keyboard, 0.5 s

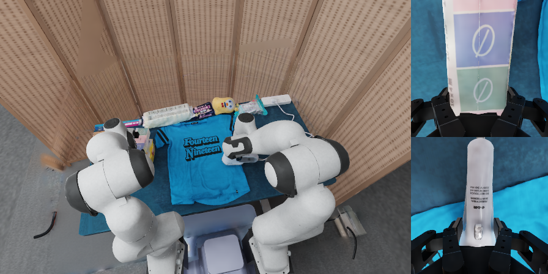R 161 1077 609, 0 100 0, -11 0 -99, 45. L -405 1056 571, 3 100 0, 100 -3 -3, 66. Camera 1186, -2 83 56, 100 2 0

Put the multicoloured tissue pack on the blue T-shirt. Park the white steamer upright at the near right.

R> d34 s9 q1 x40 L> d59 f2 w9 q2 x40
